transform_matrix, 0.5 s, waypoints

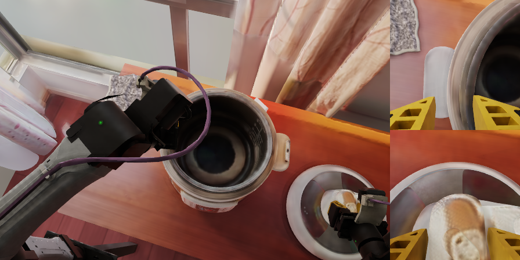R 340 -355 101, 71 12 -70, 20 -98 4, 49. L 344 135 258, 45 5 -89, 20 -98 5, 29. Camera 155 -6 833, 33 11 -94, 31 -95 0
right matrix: 0.678 0.200 0.708 0.340 0.166 -0.979 0.117 -0.355 0.716 0.038 -0.697 0.101; gripper: 0.049
left matrix: 0.870 0.204 0.450 0.344 0.203 -0.978 0.051 0.135 0.450 0.046 -0.892 0.258; gripper: 0.029

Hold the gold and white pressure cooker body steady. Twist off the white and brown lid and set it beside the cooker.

right matrix: 0.580 0.264 0.771 0.355 0.171 -0.964 0.202 -0.347 0.797 0.015 -0.604 0.097; gripper: 0.005
left matrix: 0.863 0.085 0.497 0.360 0.071 -0.996 0.047 0.122 0.500 -0.005 -0.866 0.258; gripper: 0.028
